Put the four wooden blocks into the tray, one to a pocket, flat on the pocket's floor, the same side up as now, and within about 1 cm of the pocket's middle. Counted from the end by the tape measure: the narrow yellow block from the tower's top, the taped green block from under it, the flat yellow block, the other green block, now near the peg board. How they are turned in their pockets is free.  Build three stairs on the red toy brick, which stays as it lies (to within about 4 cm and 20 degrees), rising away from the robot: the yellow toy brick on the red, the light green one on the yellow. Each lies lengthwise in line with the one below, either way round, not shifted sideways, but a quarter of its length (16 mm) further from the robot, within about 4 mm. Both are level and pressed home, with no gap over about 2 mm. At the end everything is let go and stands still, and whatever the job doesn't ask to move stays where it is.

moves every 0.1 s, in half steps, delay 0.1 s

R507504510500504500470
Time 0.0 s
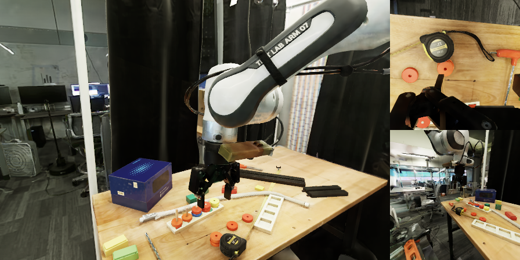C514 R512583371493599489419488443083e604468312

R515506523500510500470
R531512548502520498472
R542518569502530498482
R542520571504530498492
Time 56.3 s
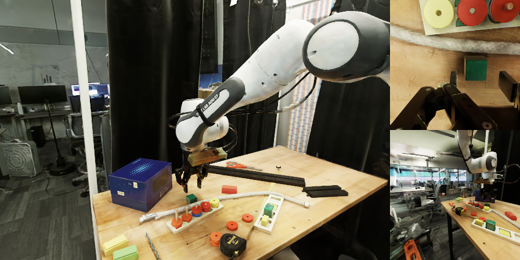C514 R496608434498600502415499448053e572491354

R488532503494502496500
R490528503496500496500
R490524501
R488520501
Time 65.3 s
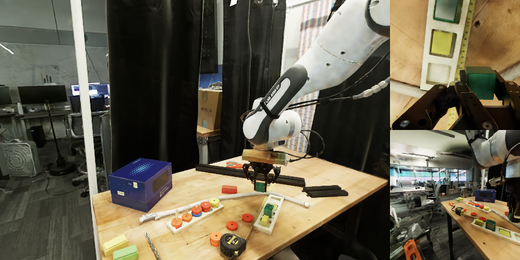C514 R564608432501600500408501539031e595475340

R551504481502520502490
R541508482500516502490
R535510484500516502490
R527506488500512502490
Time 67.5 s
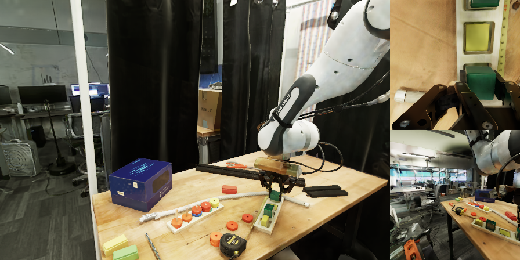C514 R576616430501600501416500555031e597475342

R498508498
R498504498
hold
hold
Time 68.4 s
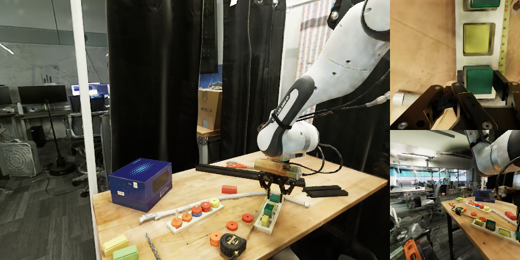C514 R576618430500600500416500555042e596475343

hold
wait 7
R500484500
R500470500
R496436498500496500500
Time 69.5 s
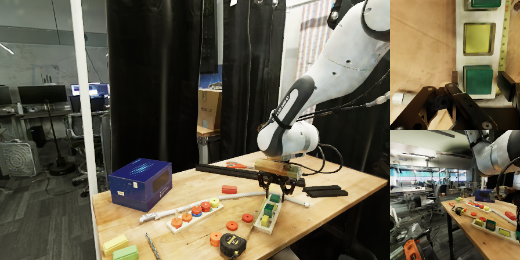C514 R576617430500600500416500554050e597475342

R494404496
R479394485498486500493
R463394476496476498493
R442422464496464498494
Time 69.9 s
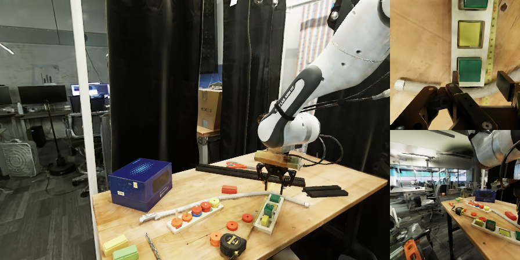C514 R574608431499600502413498550045e599473337

R426450458496454498500
R421474455494450496500
R421486455494448496500
R422490457494446496500
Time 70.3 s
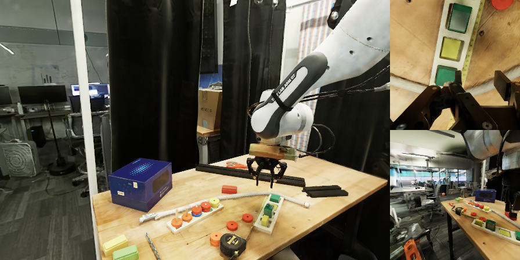C514 R560601425498600502404498526042e600471332

R424488461496446496500
R424486463496446496500
R422486465496446496500
R420486465496446496500
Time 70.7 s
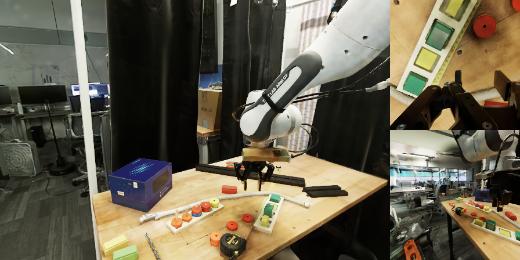C514 R548601419498600502400498498042e598471331

R418488467496446494500
R418490469496446494500
R416492471496446494500
R417494473496446494500
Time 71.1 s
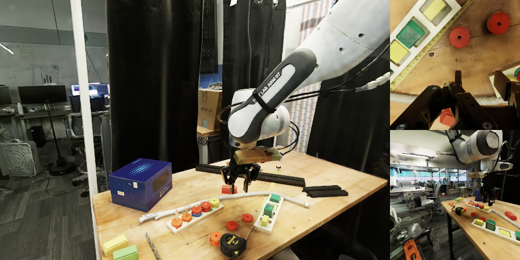C514 R534599414497600502405498470042e595471330

R417496473496446494500
R417496473496446494500
R415496473496446494500
R415496475496446494500
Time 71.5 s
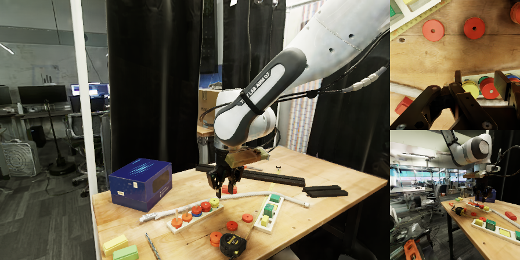C514 R521599408497600502417499445042e591472331

R413496475496446494500
R413496475496446494500
R413496475496446492500
R413496477496444492500
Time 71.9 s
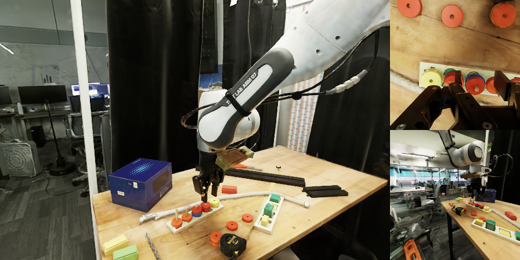C514 R508599403497600501435499424042e587474332

R413496477498444492500
R413496479498446494500
R413496479498446494500
R413496479498446492500
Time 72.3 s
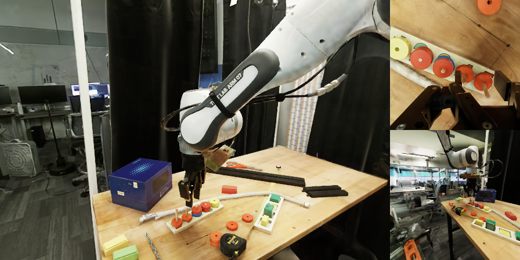C514 R496598399497600501456499410042e582476334

R413496479500444492500
R411496479500444492500
R411496477500446494500
R411496479498446494500
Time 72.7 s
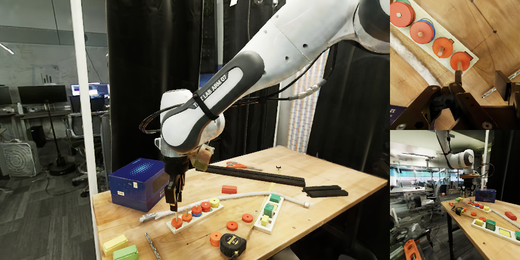C514 R481598393497600500487500401042e576480337

R411496479500446492500
R409496481500446492500
R407496480500446492500
R407496480500446494500
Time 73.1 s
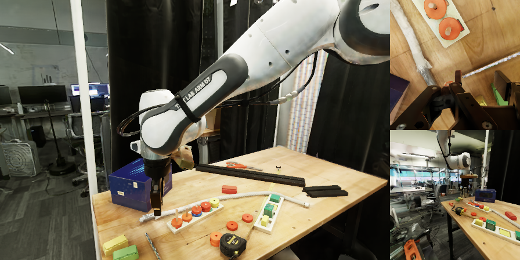C514 R470597388497600500511500401042e570483339

R407498480500446494500
R409502483500446494500
R411504483500448494500
R417518485502452494500
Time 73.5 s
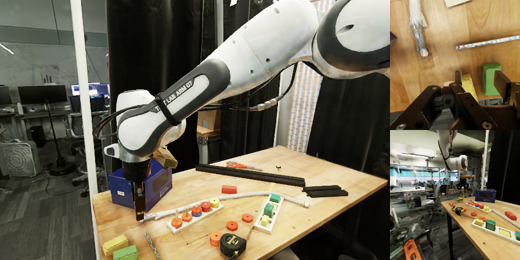C514 R455597383497600499542501409042e563490341

R425530487502458494500
R448528497502472494500
R462534502500480492500
R472534506500486492500
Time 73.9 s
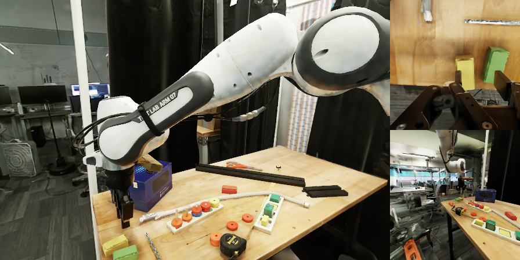C514 R447601380497600499556501417042e557496343

R478534505502488494500
R482526505502490494500
R486522503502494496500
R486518505502496496500
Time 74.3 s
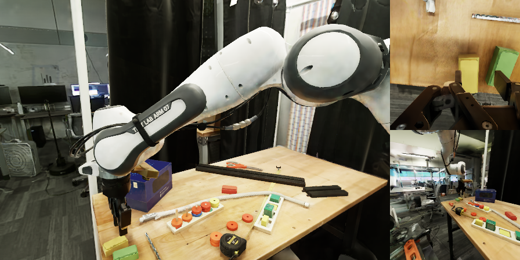C514 R445607379499600498561500420042e554500345

R488516507
R488516507
R488512507
R488512507
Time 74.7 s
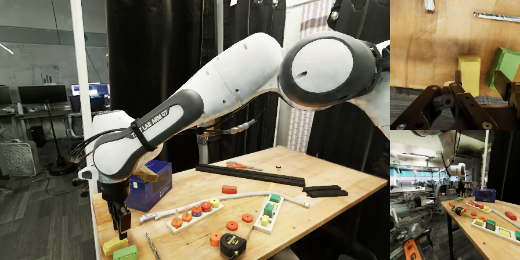C514 R445610379500600498561498421042e553502345

R488514507
R488510507
R487506509
R485502509506498500500
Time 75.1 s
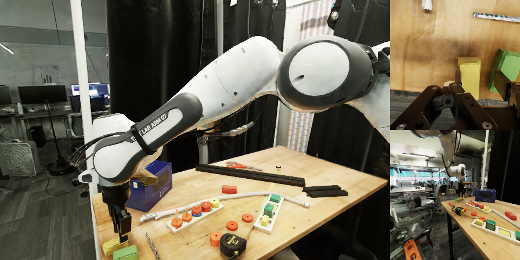C514 R445612379500600497561498421042e552503346

R485498509506498500500
R488498507
R494500506
R498502506
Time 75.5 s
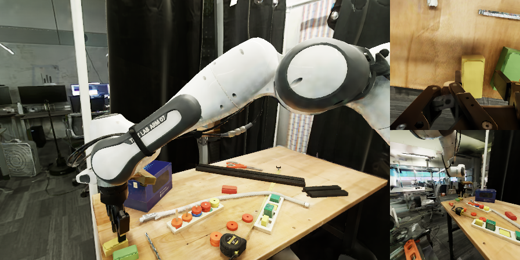C514 R443612380500600499562499422042e551504346

R502502504
hold
hold
hold
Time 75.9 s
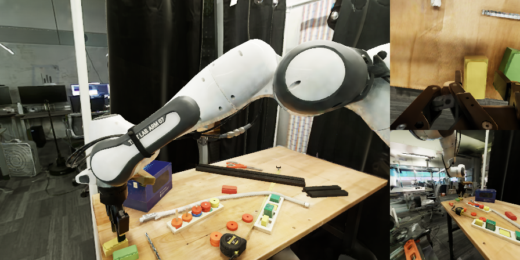C514 R443612380500600500562500422042e551505345

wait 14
R500510498
R498522496
R498534496
R498544498
R496544500
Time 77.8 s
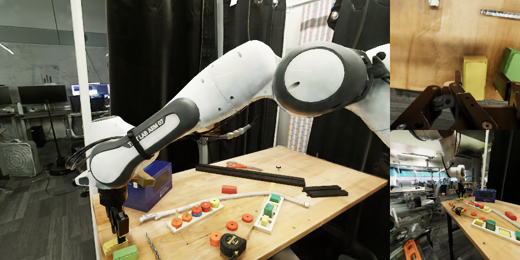C514 R444615380501600500562499422042e550506345

R494540502
R490528503
R486520505
R484514505
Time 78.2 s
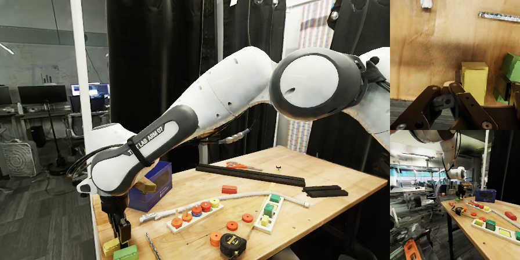C514 R445618379503600499562498422042e549507346

R484512505502500506500
R484510505502500506500
R484510505502500506500
R488510503500500504460
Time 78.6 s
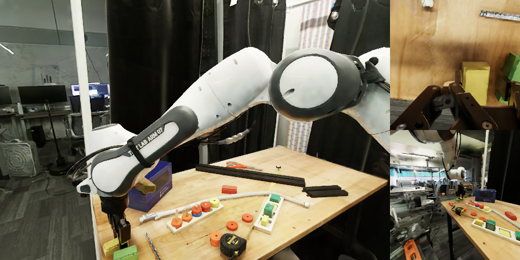C514 R444619380501600500562499422042e549507346

R492508502500500502460
R494504502500500502460
R496502502500500502469
R498502502500500500469
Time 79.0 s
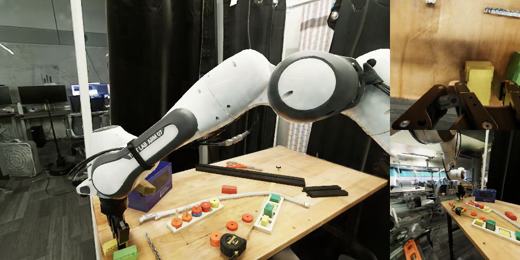C514 R443620380500600500562500422032e549508346

R498502500500500500469
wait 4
R500486500
R502470500
R506430502
R512392503500502498490
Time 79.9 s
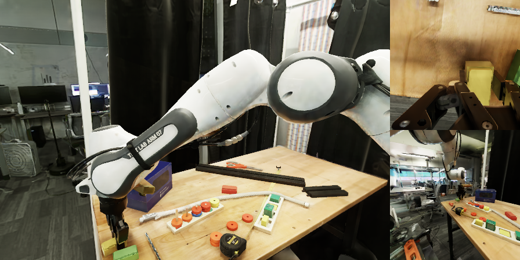C514 R442619380499600500562501422032e549507346

R537368516498508498490
R563358526496514496490
R588392535494518496490
R606430542494520496490
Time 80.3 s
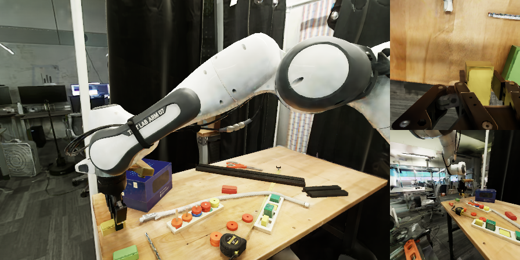C514 R442604385498600502559503419032e552503345

R616466541494522496490
R597484522492516494490
R591488519494518498490
R589488521494518500490
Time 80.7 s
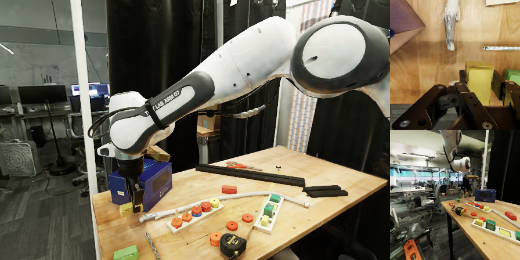C514 R454599394500600502551502414032e559496346

R596488530496520500490
R583486521496518502490
R585486523496518502490
R587486523496520502490
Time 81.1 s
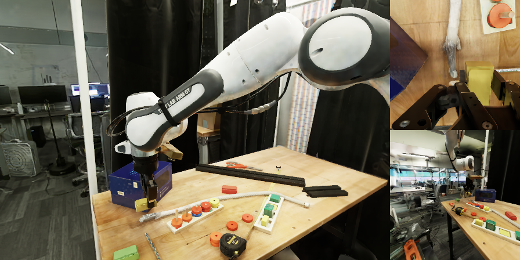C514 R463600401501600501544501410032e563493347

R594488530498522502490
R581486521498518502490
R583486521496518502490
R585486523496520504490
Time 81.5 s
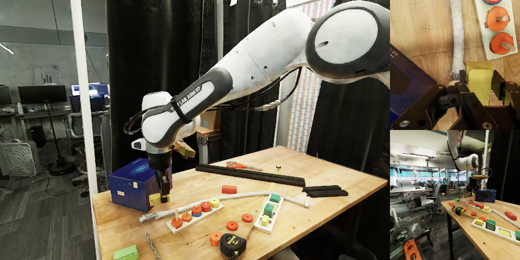C514 R473600409501600501535501406032e567490348

R592488530496522504490
R579488521498518504490
R581488521498518502490
R581488521498518502490
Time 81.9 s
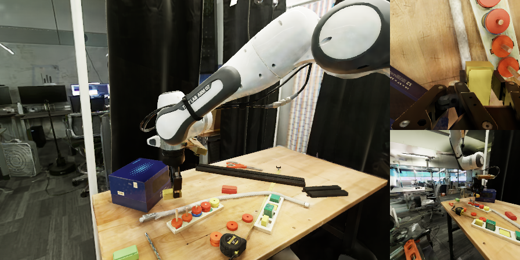C514 R483601416501600501526501404032e571488349

R589490527496522504490
R575488519496518504490
R579488521496518504490
R579488523498518504490
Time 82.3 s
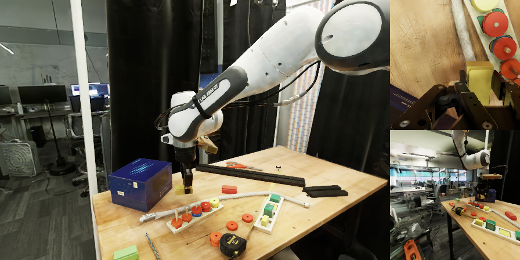C514 R493601424502600501517501402032e574487350

R587490527498520504490
R573490516498518504490
R575490519496518504490
R575490520496520504490
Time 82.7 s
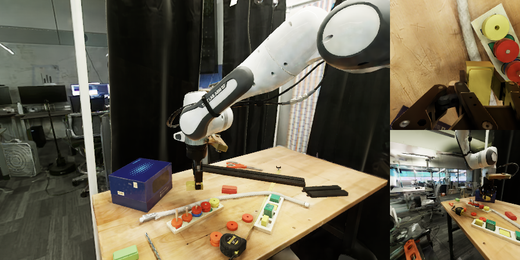C514 R503602431502600501509501400032e577486351

R583490527496522504490
R569490518498518504490
R571490518498518504490
R573492520498520504490
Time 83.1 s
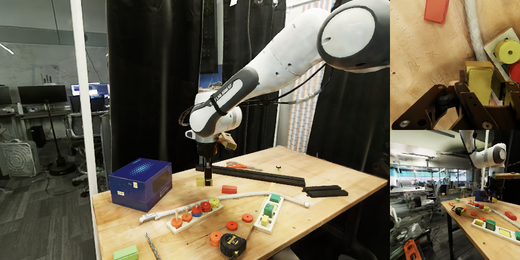C514 R513602438502600501500501400032e580486353

R579492525498522504490
R584498531498522506490
R580504531496522506490
R567506520496518506490
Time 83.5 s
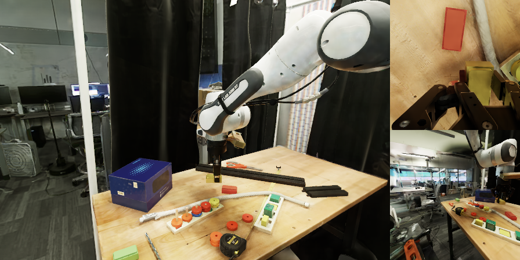C514 R525603447502600501489502401032e582486355

R553514515496516506490
R540520508498512506490
R532522506498510504490
R526520500498508504490
